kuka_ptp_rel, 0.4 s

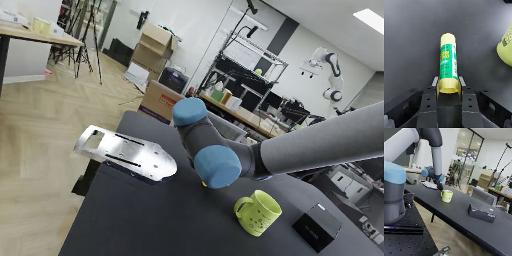R joints -142 -43 96 -149 -135 82, 542 379 29, 49 -52 -70, -72 -69 1, 28. Camera 6 495 339, 94 2 -33, 18 -86 48

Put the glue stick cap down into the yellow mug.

PTP_REL {A1 0.00, A2 -1.24, A3 0.10, A4 1.13, A5 0.00, A6 0.00}
GRIP(0.0)
